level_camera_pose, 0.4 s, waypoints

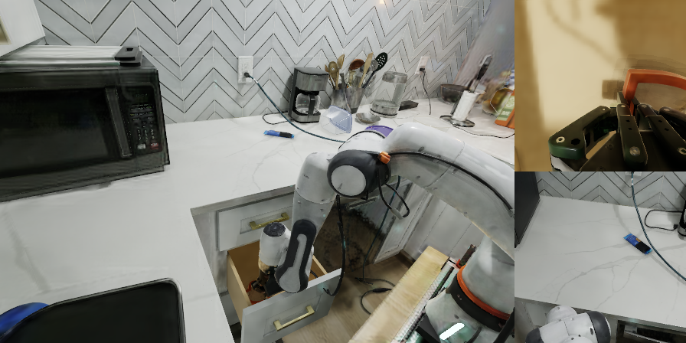R 95 926 575, 1 100 -1, -91 0 -41, 7. Camera 477, 3 54 84, 100 -6 0
R524732394501600499409500459007

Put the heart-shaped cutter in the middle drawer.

R524731394501600500409501459028
